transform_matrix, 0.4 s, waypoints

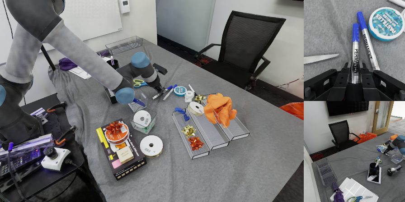R 700 -144 27, 42 4 -91, 11 -99 0, 11. Camera 270 -725 624, 39 62 -68, 82 -58 -6
matrix: 0.901 0.105 0.421 0.700 0.097 -0.994 0.041 -0.144 0.423 0.004 -0.906 0.027; gripper: 0.011

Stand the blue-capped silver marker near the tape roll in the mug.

matrix: 0.925 0.184 0.333 0.689 0.202 -0.979 -0.019 -0.124 0.323 0.085 -0.943 0.127; gripper: 0.000
